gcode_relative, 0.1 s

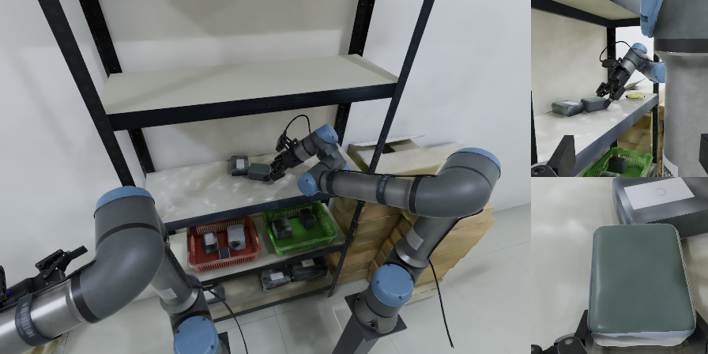R 514 -38 20, 31 64 -70, 90 -43 0, 68. L 161 511 149, 41 -91 7, -91 -41 0, 88. Camera -303 205 729, 73 -21 -65, -27 -96 1

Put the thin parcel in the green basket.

T1 G91 G1 X-3.5 Y-3.0 Z6.7 A0.0 B0.0 C0.0 S27.9
